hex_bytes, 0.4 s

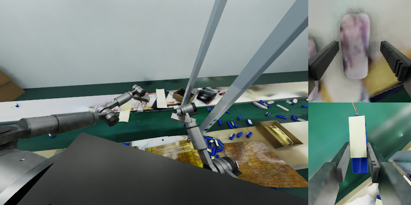R 265 649 380, 41 87 28, 84 -24 -49, 19. L -110 685 659, 11 92 37, 96 -1 -29, 53. Base. Head 14 46. Camera 716, 0 72 70, 100 0 0

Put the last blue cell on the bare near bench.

532A4A4AA81473F76CFFF82D7E345F8147EB8063DE800800800800800
